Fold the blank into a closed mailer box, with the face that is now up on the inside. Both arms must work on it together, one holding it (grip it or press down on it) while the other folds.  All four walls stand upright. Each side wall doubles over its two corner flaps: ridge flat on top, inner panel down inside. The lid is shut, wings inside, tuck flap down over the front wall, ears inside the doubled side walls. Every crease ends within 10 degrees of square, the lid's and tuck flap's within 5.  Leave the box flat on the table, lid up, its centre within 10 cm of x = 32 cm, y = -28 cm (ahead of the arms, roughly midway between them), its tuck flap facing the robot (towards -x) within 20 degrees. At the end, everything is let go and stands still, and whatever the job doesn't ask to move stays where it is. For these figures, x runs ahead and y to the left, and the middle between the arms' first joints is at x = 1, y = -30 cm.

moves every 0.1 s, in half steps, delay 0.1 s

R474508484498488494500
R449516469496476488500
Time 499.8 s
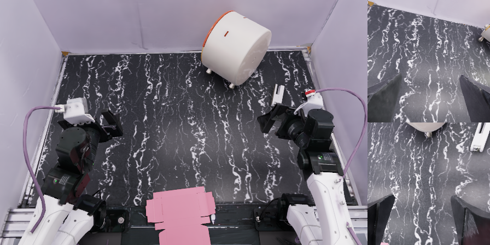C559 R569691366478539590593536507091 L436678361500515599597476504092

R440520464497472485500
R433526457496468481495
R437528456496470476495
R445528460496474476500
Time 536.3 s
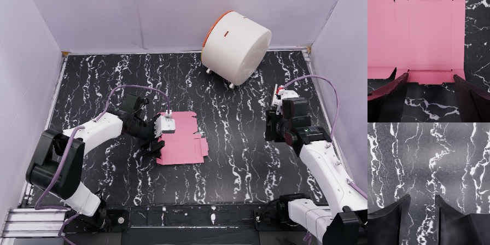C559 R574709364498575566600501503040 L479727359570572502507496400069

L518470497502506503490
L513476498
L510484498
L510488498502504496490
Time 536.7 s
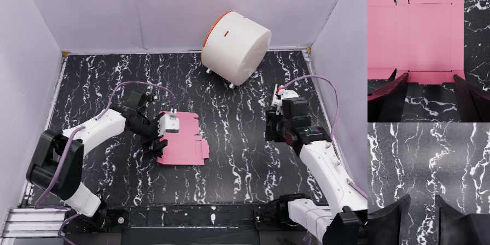C559 R574709364498575566600501503040 L480725358566575500505496400069

L512488499503504493490
L514486502504504492490
L514486502504504492490
L514486502504504492490
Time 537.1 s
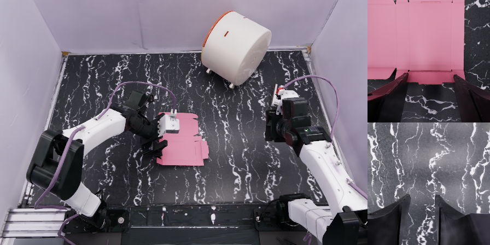C559 R574709364498575566600501503040 L480725358566575500505495400069

L512486504504502492490
L511488505504502492490
L509488503504502492490
L506490501503502493490
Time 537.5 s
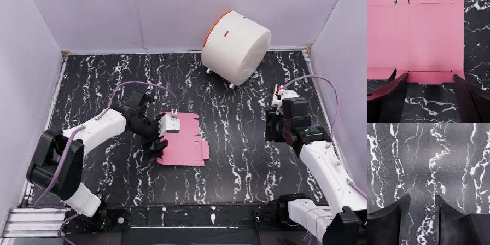C559 R574709364498575566600501503040 L481724358567574500504496400069

L503492500
L502496499
hold
L497504500
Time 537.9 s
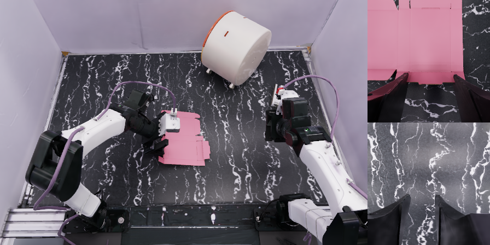C559 R574709364498575566600501503040 L482723358569572500503497400069

L496504498
L496504498
L496504498
L496504498
L498504497
L498504497
L498504497
L498504497
L498504497
L498504497
L510476498499498513490
L522450497499498523490
L526438502499498527490
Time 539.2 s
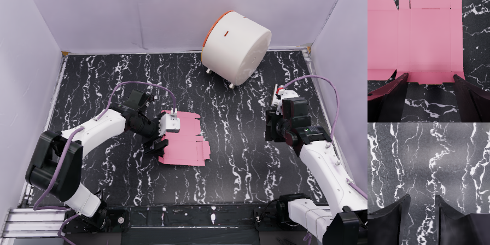C559 R574709364498575566600501503040 L483722358568573499502497400069

L535430508500496532490
L529444504494490541490
L522466500491488543490
L532476497489488547490
